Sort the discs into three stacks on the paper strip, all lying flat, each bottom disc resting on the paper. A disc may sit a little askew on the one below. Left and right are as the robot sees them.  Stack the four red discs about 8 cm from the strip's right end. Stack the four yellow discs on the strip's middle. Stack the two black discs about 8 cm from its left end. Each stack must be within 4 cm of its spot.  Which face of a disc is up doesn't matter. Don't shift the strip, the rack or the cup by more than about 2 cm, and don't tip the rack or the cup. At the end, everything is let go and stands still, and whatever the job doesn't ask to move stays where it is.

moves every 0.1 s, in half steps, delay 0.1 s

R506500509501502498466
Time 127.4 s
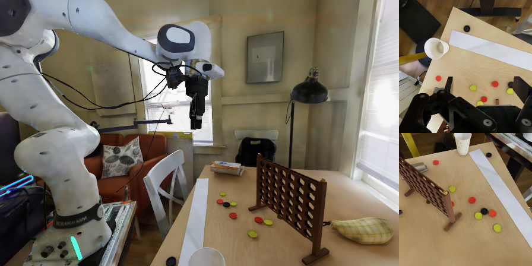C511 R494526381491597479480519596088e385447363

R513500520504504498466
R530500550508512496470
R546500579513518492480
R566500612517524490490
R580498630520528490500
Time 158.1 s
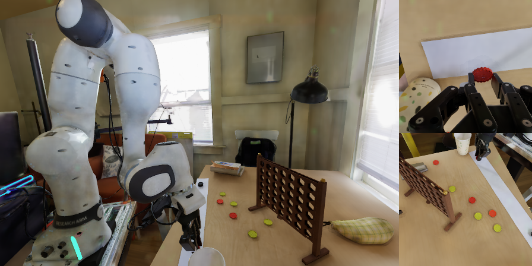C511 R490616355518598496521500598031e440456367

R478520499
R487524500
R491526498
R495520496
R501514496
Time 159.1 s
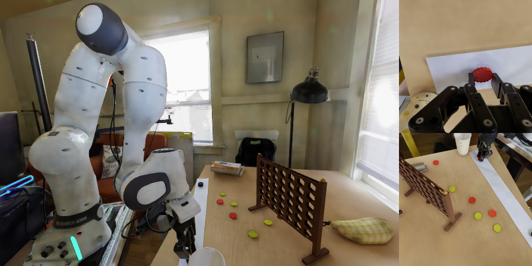C511 R487620355517599496520501598031e446460371

hold
hold
hold
hold
hold
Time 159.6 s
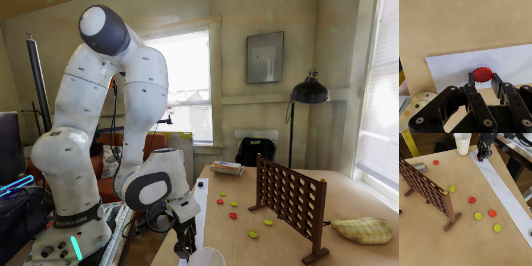C511 R487620355517598496521500598031e446461373

hold
hold
hold
R500498500502500501522
R500498500502500501522
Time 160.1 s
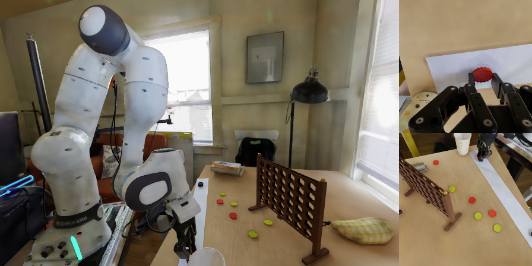C511 R487620355517599496521500598031e446461372

R500498500500500500522e499498494
R501498498500500500514e498498496
R500490500500500500505
R500482500
R505466506
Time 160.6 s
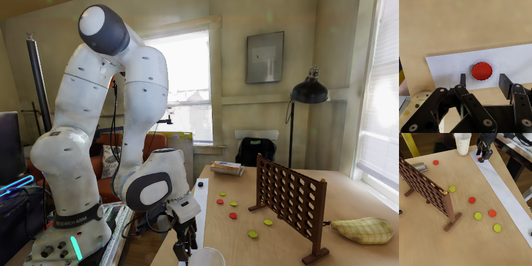C511 R487620355517599496521500598053e446460371

R510452513
R536446539502502504500
R558446563502502507500e414452418
R588454599502502511500e447472448
R618464629499500514500e483490480
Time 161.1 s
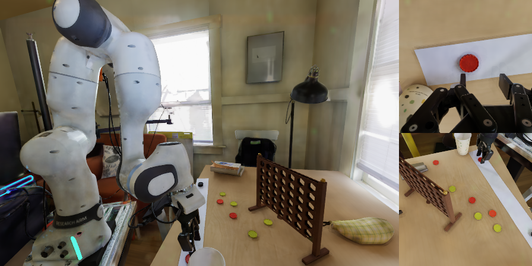C511 R491616360516599498522498598053e440456364

R639474662501498518500
R651486688503496522500
R648500696506496525500e584550528
R632522681508496523500
R599546632507496520500
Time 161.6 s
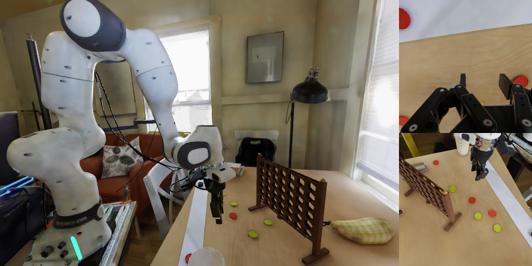C511 R515609386509600497522501598053e441457364

R575562594506498519500
R546570562504500518500
R524568545504502515500
R506560532503502512500
R493554522502502511500
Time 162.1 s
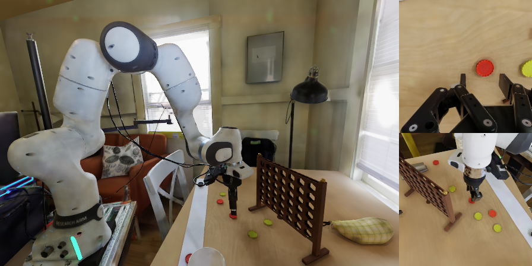C511 R529616401504600500521499598053e455467367

R489544514501502508500
R489538512500502507500
R489532512
R489526512
R489522512
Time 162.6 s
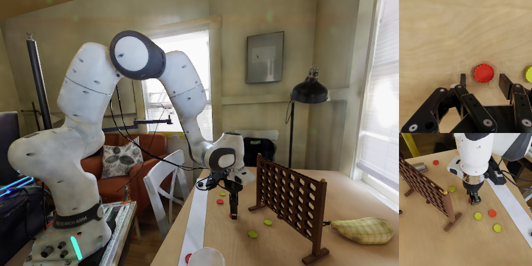C511 R529621402501600501521499598053e459471367

R490518510
R490516510
R491514508
R492510507
R498504503
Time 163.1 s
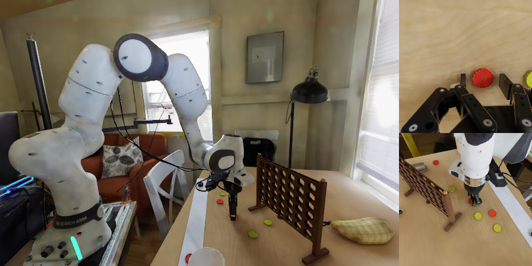C511 R528623403500600500521500598053e460472368

R500500500
hold
hold
hold
hold
R498498499500498500460
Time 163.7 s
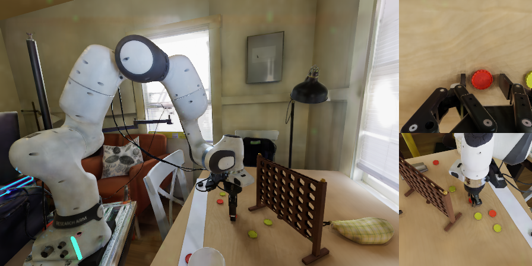C511 R528624403500600501522500597053e460472369

R498498499500498500460
R498498499500498500460
R497496500500498500461
R494492498500498500469
R494492498500498500469
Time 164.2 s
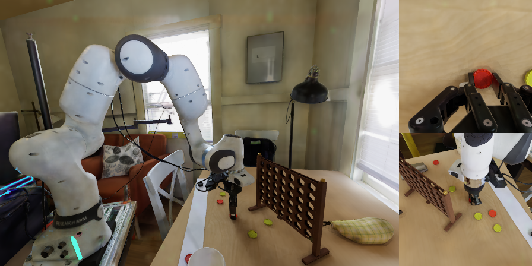C511 R529623403500600501522500597031e460472369

R494482498500498500469
R494472498
R490450493
R484430488
R459426462499500502490
R434430438
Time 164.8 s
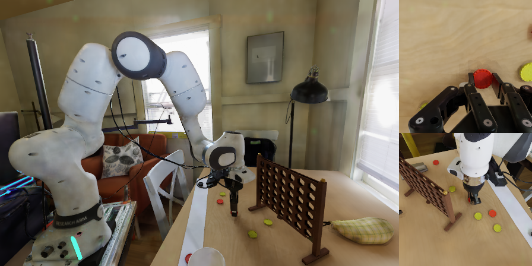C511 R530619403501600501523499597031e457469368

R401450406498504503490
R379466384498506503490
R366478375499508502490
R365482374500508497490
R365482374501508496490
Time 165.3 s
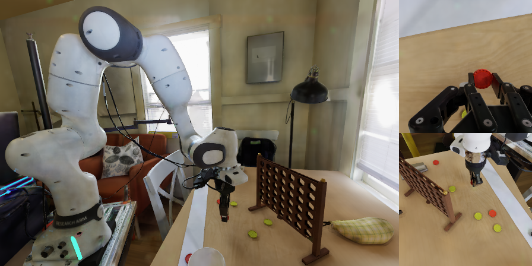C511 R516614386497600500527500596031e447460363

R366480375501508496490
R376482382499506494490
R384482391498506493490
R403490410498504493490
R418496426498504493490
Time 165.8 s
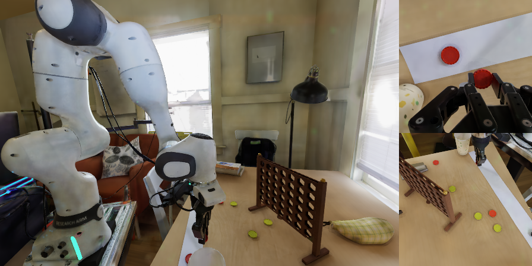C511 R493614362497600501533500594031e435454357

R444506451499502494490
R463516470
R479520484499498494490
R488526493499496494490
R493528502
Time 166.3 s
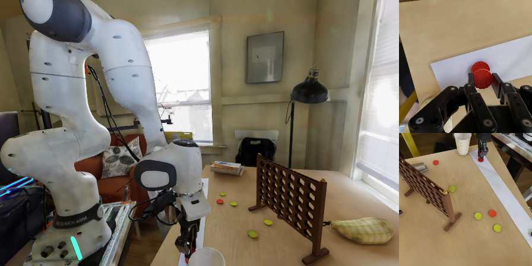C511 R486616354498600501534500594031e433453355

R496526509
R497520510
R501514508
R502508507
R505504506
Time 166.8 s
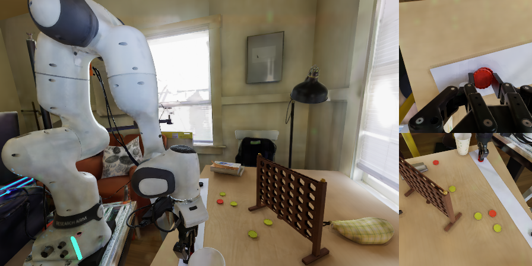C511 R484620355498600501533500594031e437455354

R506502505
R506500505
R506500505
R504502505
R502502504
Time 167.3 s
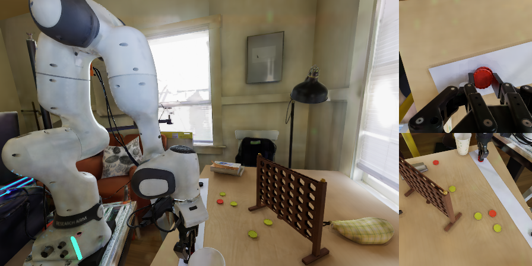C511 R485620355500600501534500594031e438455354

hold
hold
hold
hold
R500498500500500500522
